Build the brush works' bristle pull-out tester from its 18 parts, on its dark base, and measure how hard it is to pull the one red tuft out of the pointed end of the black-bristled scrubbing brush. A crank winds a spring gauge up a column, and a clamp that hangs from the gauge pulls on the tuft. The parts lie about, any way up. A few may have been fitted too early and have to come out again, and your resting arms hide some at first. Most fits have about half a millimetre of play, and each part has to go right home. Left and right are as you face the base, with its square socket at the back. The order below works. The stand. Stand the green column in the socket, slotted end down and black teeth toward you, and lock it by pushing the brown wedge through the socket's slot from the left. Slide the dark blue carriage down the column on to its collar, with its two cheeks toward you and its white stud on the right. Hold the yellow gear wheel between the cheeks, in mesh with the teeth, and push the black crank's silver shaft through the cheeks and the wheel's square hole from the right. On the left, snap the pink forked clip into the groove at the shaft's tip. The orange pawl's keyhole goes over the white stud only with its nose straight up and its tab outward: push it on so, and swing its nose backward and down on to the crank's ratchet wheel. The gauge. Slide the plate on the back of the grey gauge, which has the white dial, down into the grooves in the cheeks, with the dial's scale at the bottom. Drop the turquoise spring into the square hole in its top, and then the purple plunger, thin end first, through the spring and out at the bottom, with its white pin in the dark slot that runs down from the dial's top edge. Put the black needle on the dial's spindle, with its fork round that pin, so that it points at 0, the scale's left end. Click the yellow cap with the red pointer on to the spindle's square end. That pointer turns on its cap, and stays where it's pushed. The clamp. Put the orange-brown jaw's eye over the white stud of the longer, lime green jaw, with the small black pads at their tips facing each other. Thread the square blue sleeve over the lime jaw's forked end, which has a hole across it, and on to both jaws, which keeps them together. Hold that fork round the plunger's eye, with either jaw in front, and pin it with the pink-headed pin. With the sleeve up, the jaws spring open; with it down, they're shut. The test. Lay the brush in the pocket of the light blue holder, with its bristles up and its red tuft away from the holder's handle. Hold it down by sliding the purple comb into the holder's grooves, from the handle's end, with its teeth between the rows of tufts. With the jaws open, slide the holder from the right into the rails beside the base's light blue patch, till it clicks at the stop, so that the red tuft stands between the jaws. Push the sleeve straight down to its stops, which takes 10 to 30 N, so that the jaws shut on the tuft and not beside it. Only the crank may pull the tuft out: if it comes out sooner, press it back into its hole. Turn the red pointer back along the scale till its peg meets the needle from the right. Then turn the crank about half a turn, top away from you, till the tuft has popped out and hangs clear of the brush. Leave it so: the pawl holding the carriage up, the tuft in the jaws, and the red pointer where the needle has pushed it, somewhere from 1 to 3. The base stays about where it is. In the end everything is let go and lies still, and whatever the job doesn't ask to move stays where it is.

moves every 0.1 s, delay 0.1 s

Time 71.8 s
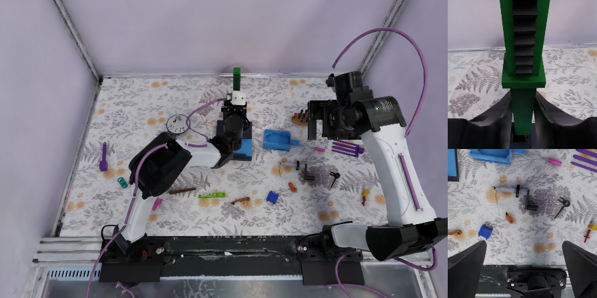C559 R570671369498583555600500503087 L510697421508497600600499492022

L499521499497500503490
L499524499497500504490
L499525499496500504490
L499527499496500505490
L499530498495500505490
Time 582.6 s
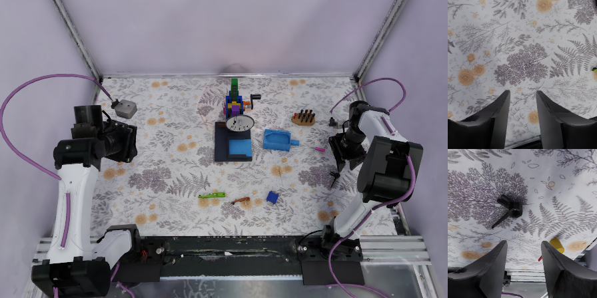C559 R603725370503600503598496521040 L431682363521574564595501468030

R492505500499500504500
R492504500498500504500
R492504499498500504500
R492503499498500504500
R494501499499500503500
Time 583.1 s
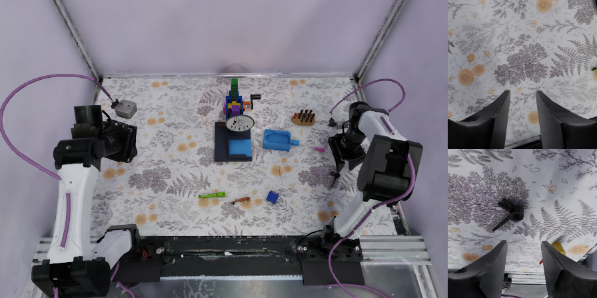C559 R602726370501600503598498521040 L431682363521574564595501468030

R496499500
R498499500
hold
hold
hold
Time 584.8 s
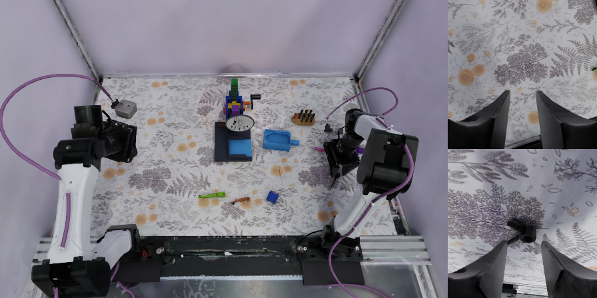C559 R599735369494600500598506520040 L431682363521574564595501468030

R502507501
R501505501
R501504500
R501504500
R501503500
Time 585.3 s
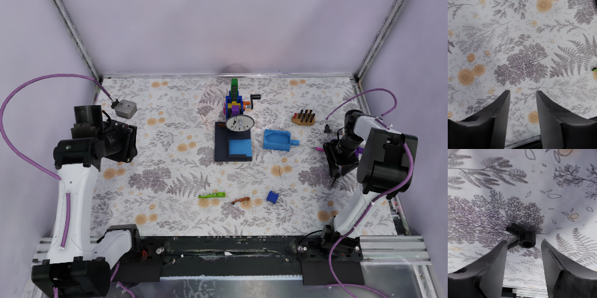C559 R599736369494600500598506520040 L431682363521574564595501468030

R501502500
hold
hold
hold
hold
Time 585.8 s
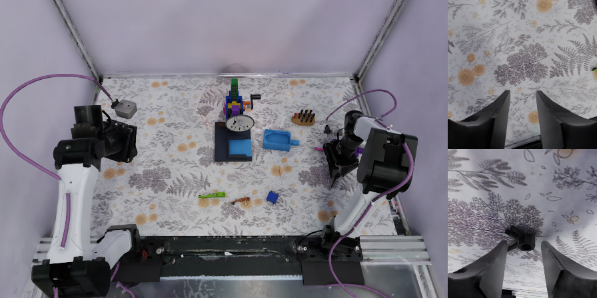C559 R600737370494600501598505520040 L431682363521574564595501468030

hold
R500500499500499500468
R500500499500500500468
R500500500500500500478
R500500500500500500491
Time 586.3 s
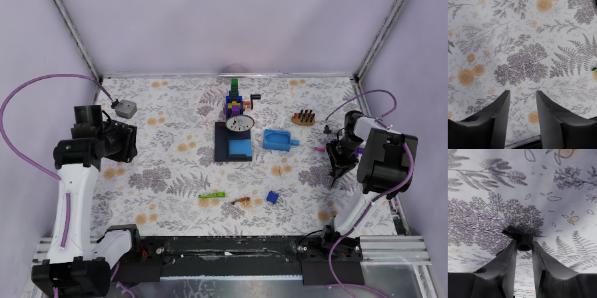C559 R600737369494600501598506521018 L431682363521574564595501468030

R500500500500500500491
R500500500500500500491
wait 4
R500496500
R499492499
R499482499
R499472501
R496459504502497497490
R494447512506495493490
R489447517511491488490
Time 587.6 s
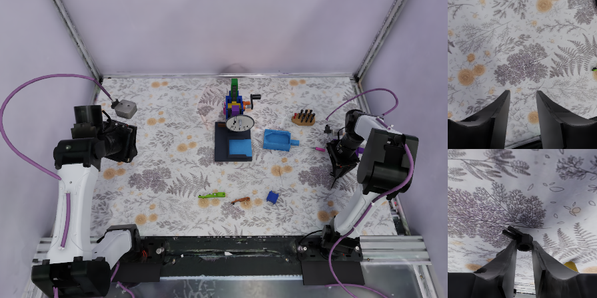C559 R599733369494600500598506521018 L431682363521574564595501468030

R483452518513489484490
R482461517514489482490
R483467519515490481490
R484471520517492481490
R484473522520494481490
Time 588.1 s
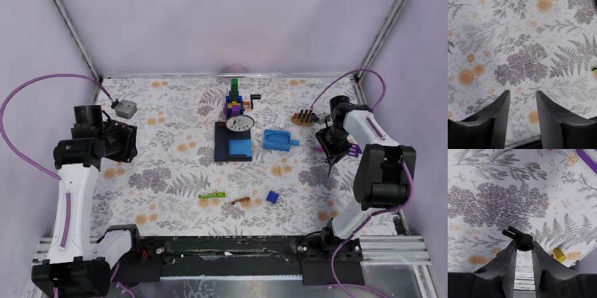C559 R590720375506599514592489539018 L431682363521574564595501468030

R482474524523495482490
R480473527525495484490
R477471529528496485490
R475469530529497487490
R472468529531498489490
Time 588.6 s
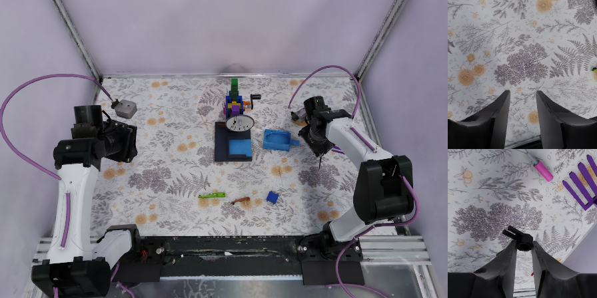C559 R580715380518592536581466547018 L431682363521574564595501468030

R470465529533498492490
R467464526534499494490
R465461525535499496490
R476465522528502498490
R475465519529503501490
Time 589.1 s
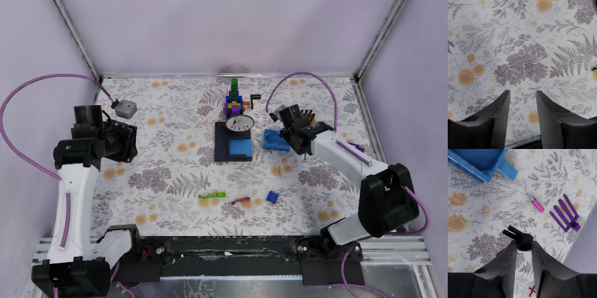C559 R565710385519577561572447545018 L431682363521574564595501468030

R472463517530503503490
R478467514526504503490
R470463512527502505490
R469460511529503507490
R475464508526504507490
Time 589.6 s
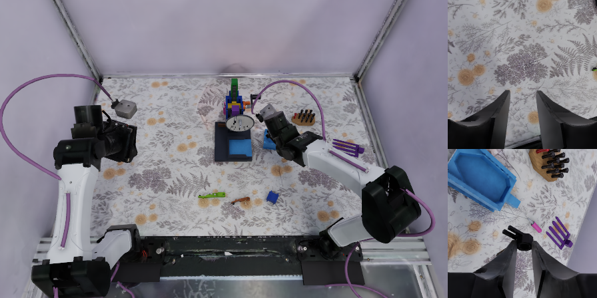C559 R555705388515562577570438537018 L431682363521574564595501468030

R468463504527503510490
R467460504529504512490
R474463503526505512490
R470461499526504514490
R469459497527505517490
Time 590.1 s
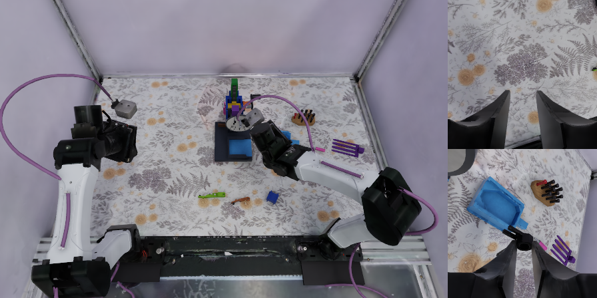C559 R541700387507546588571435528018 L431682363521574564595501468030

R475462497524506516490
R471462492524505519490
R471461489524505521490
R479467491521506519490
R475467485520505522490
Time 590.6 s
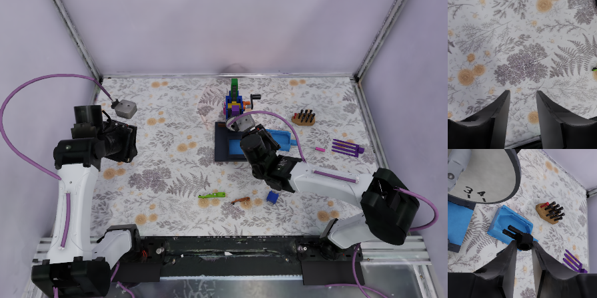C559 R530694383500528596577439518018 L432682363521574564595501468030

R474467483520506525490
R471469478520506529490
R469473474519505531490
R482478483514506526490
R486479486512506527490
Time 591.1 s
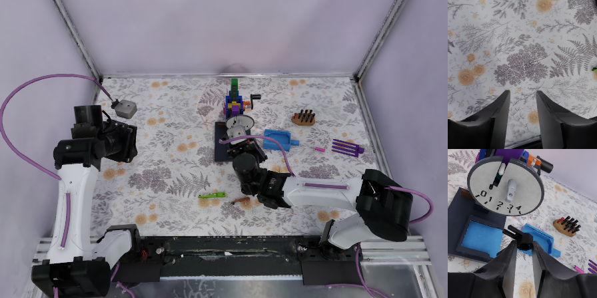C559 R517688375493511599588454511018 L432682363521574564595501468030

R487479487511506528490
R489483488509505525490
R490486496507504522490
R495487506506504519490
R497487511505504518490
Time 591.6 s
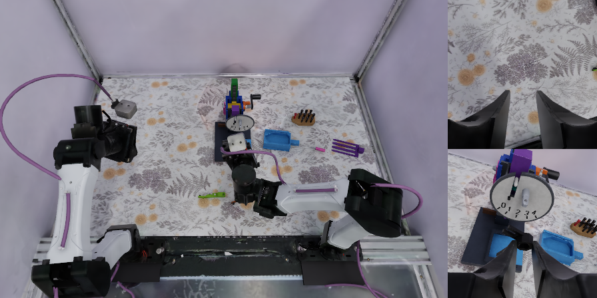C559 R512685372492501600595471507018 L432682363521574564595501468030

R498488509504504515490
R498487509503503513490
R497486508503501511490
R497486510503501510490
R496485509503501510490
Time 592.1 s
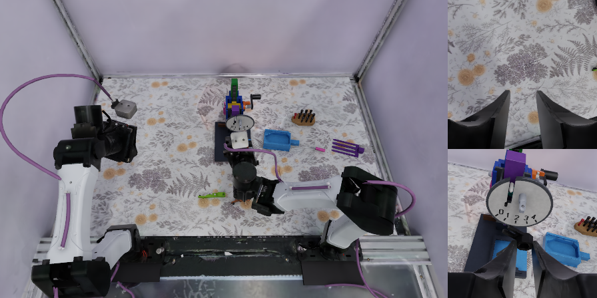C559 R513686375496499600597476504018 L432682363521574564595501468030

R494485509503500510490
R493484509503500510490
R492483508503500510490
R492482506503500510490
R492482503503500510490
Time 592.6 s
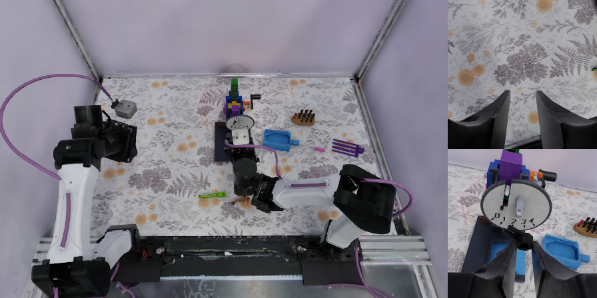C559 R513687377497499600597476503018 L432682363521574564595501468030

R493482502503500510490
R494483502503500509490
R494483502503500509490
R494485502503500508490
R496488501502500506490
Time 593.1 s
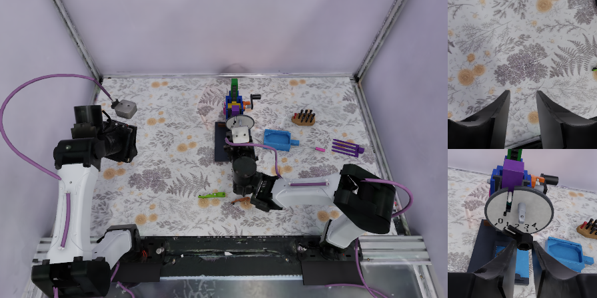C559 R512684378496498600598480503018 L432682363521574564595501468030

R499494500501500504490
R500498500
hold
hold
R501499500504500500490
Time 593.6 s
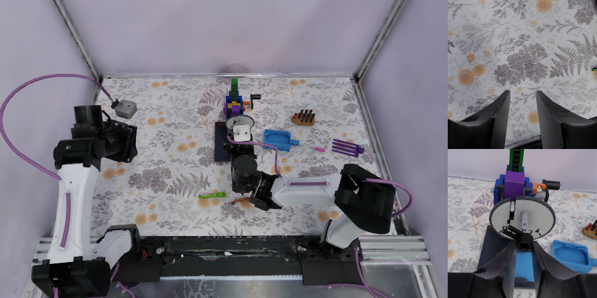C559 R511682378496497600599485503018 L432682363521574564595501468030

R501498500507500500490
R501500500506500499490
R502507499503500496490
R503509498501500495490
R503509498500500494490
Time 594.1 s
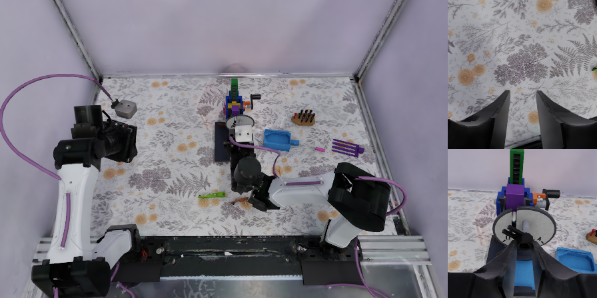C559 R510679379497490599600490502018 L432682363521574564595501468030

R503512498499500493490
R502513498498500493490
R501509498499500495490
R500505499
R500502500
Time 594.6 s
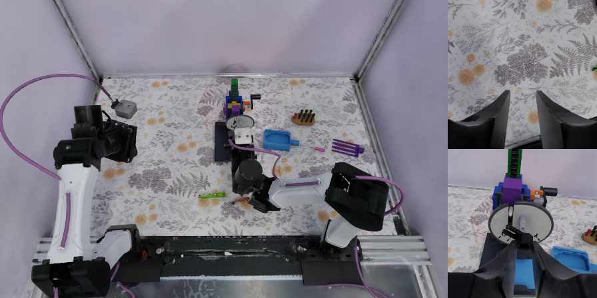C559 R511681378497490599599485502018 L432682363521574564595501468030

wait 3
R499499503
R499500506
R498500505
R497499504
R498497504
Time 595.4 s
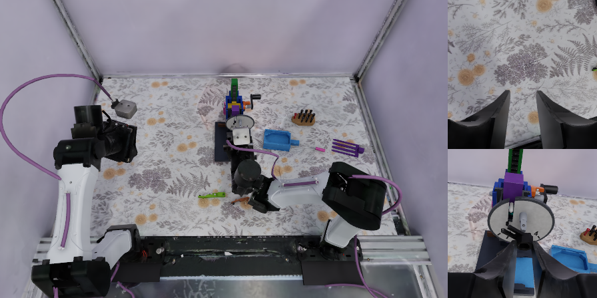C559 R511683379497491600599483502018 L432682363521574564595501468030

R498496503
R498496503
R498496503
R498496502
R498496502
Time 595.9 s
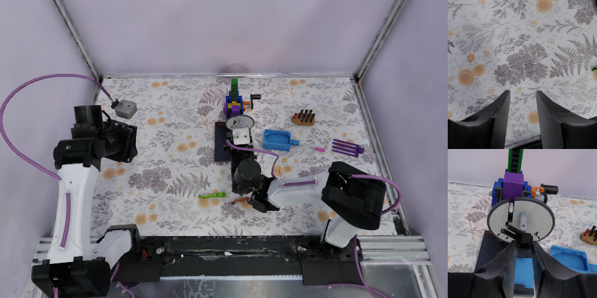C559 R511683379497491600599483502018 L432682363521574564595501468030

R498496501
R498497501
hold
hold
hold
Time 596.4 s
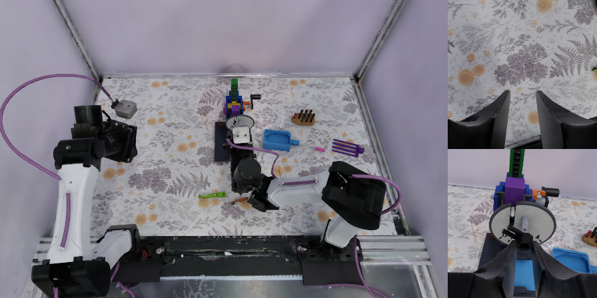C559 R511682380496490599599484502018 L432682363521574564595501468030

hold
R501500501
R501500502
R501500503
R500501503
R499501503
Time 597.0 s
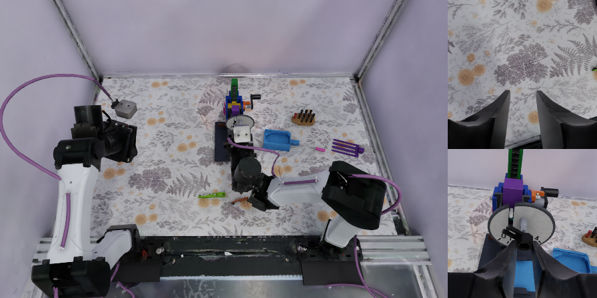C559 R511682380497490599599485502018 L432682363521574564595501468030

R499501503
R499501504
R500500505
R500501505
R500501506
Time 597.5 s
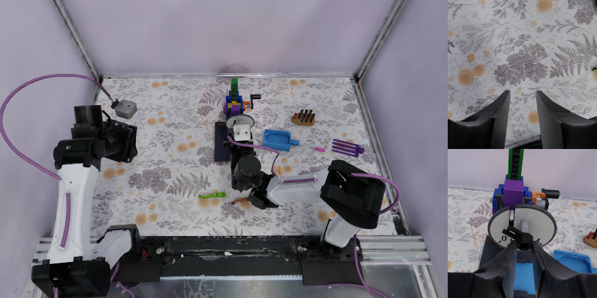C559 R511682382497490599599486502018 L432682363521574564595501468030

R499501506
R499500506
R499500505
R499500505
R499500503
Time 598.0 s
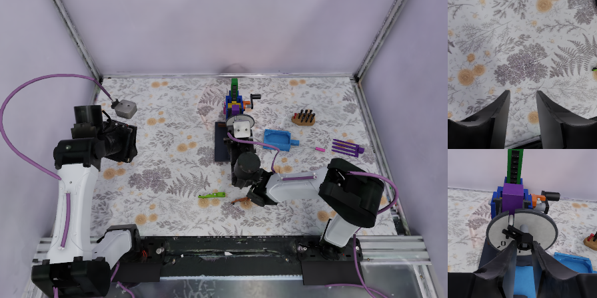C559 R511682384497490599599485501018 L432682363521574564595501468030

hold
hold
hold
hold
hold
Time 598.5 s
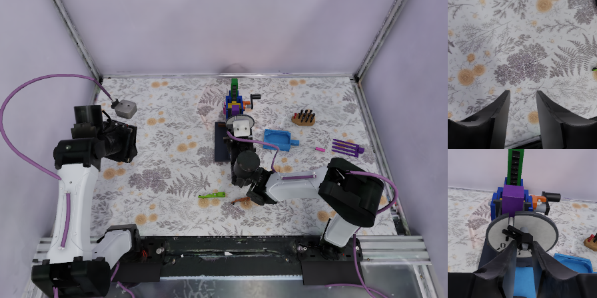C559 R511682385497490599599485502018 L432682363521574564595501468030

hold
hold
R501500501499500500508
R501499503
R501499504
